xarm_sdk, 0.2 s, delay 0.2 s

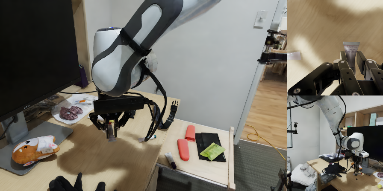R 644 -19 85, 1 1 -100, 60 80 1, 23. Camera 267 376 519, 48 -74 -46, -83 -56 5
arm.set_servo_cartesian([644.1, -19.2, 85.3, 179.3, 0.3, 143.2])
arm.set_gripper_position(223)

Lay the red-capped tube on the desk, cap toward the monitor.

arm.set_servo_cartesian([695.6, 32.5, 66.4, 180.1, -0.3, 181.2])
arm.set_gripper_position(2)
